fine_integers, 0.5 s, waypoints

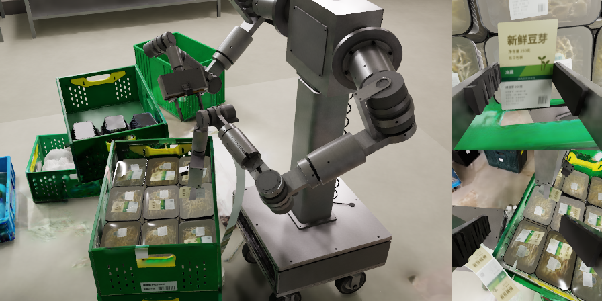R 433 -70 967, -7 68 -73, 100 10 0, 76. L 501 142 796, 11 -8 -99, -36 -93 3, 54. Camera 869 1471 1905, -28 -77 -56, -94 34 0
43298,-6988,96669,-16880,-18546,-6585,7616,50113,14161,79609,30271,-5591,1947,5353

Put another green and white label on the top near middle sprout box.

43305,-6980,96655,-16870,-18560,-6583,7553,49764,13884,78270,30769,-4620,1464,4713
